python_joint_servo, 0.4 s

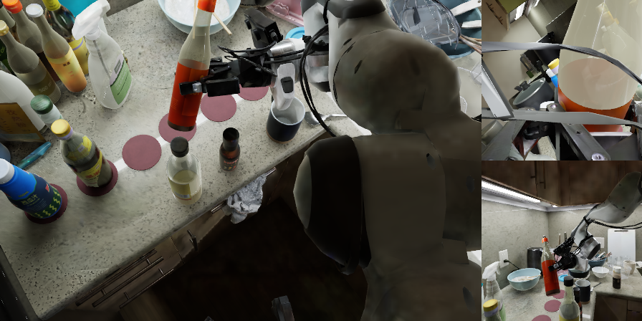R joints 6 35 -10 -102 82 74 77, 562 250 242, -24 97 2, 79 20 -58, 56. Camera 156 201 853, 37 -8 -92, -4 -100 7
arm.servo_j([0.099, 0.618, -0.172, -1.772, 1.431, 1.293, 1.340])
arm.gripper.move(0.056)

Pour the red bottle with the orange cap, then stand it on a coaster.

arm.servo_j([0.240, 0.735, -0.145, -1.603, 1.256, 1.434, 0.954])
arm.gripper.move(0.016)
